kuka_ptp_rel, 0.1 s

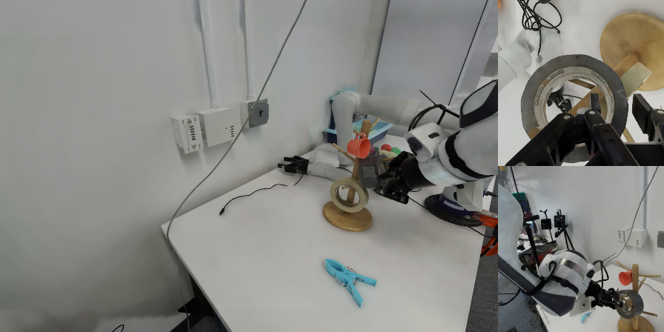R joints -8 12 -5 -131 -120 165 75, 590 -128 187, 61 -39 -69, -25 73 -63, 37. Camera 444 464 513, 70 -55 -45, -64 -77 -5

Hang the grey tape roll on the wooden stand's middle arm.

PTP_REL {A1 0.06, A2 -0.45, A3 -0.05, A4 -0.42, A5 0.15, A6 -0.03, A7 -0.17}
GRIP(36.4)
